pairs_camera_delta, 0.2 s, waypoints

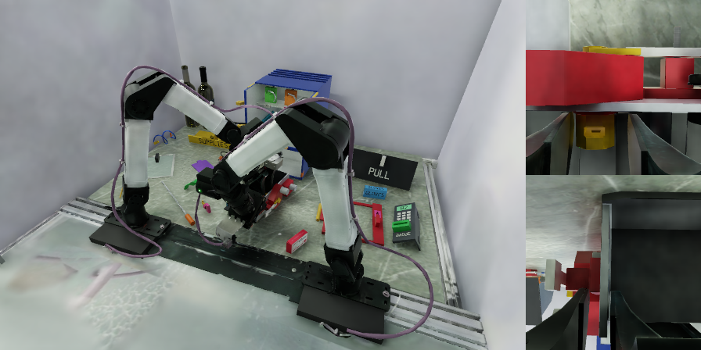R -8 94 859, 28 45 85, -84 -32 45, 10. L 14 62 915, 61 79 7, -55 48 -69, 31. Camera 627, 0 -82 -58

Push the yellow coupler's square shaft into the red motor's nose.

R: position x=-1 y=+4 z=+2 rotation rx=-0.5 ry=-0.3 rz=+0.6 grip=-10 | L: position x=-6 y=-10 z=-1 rotation rx=+0.6 ry=-0.4 rz=-0.1 grip=-1
